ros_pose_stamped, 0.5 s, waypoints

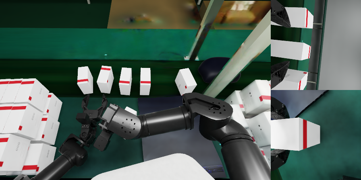R 377 75 114, 21 -12 -97, 47 88 -1, 59. L 553 250 109, 100 -2 -2, -2 -100 8, 83. Camera 152 17 856, 50 0 -87, 1 -100 0
right_pose: {position: {x: 0.3769, y: 0.0751, z: 0.1136}, orientation: {x: 0.241, y: 0.963, z: -0.032, w: 0.115}}
right_gripper: {position: 0.0594}
left_pose: {position: {x: 0.5535, y: 0.2501, z: 0.1090}, orientation: {x: 0.715, y: 0.019, z: 0.698, w: 0.035}}
left_gripper: {position: 0.0829}

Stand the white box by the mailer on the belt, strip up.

right_pose: {position: {x: 0.4489, y: -0.0260, z: 0.1736}, orientation: {x: 0.455, y: 0.879, z: 0.133, w: -0.052}}
right_gripper: {position: 0.0485}
left_pose: {position: {x: 0.5535, y: 0.2501, z: 0.1091}, orientation: {x: 0.715, y: 0.019, z: 0.698, w: 0.035}}
left_gripper: {position: 0.0835}
